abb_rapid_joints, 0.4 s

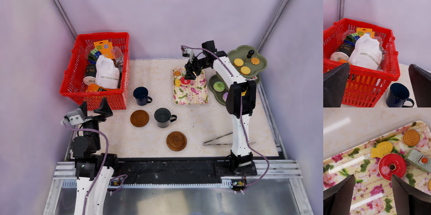R joints 13 129 119 -45 -39 -40, 509 -94 140, 27 72 -64, 92 -39 -5, 54. L joints -6 5 27 -3 -14 -10, 206 323 345, 94 15 31, 7 -97 25, 86. Camera -170 27 954, 49 3 -87, 0 -100 -4
T_ROB_R: MoveAbsJ [12.8,129.3,118.7,-44.7,-39.1,-40.2], vmax, fine, tool0;
T_ROB_R: g_MoveTo 54.0;
T_ROB_L: MoveAbsJ [-5.5,4.6,27.3,-2.8,-13.8,-10.3], vmax, fine, tool0;
T_ROB_L: g_MoveTo 86.2;

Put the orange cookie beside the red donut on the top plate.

T_ROB_R: MoveAbsJ [15.1,145.8,135.7,-48.5,-37.6,-45.3], vmax, fine, tool0;
T_ROB_R: g_MoveTo 53.5;
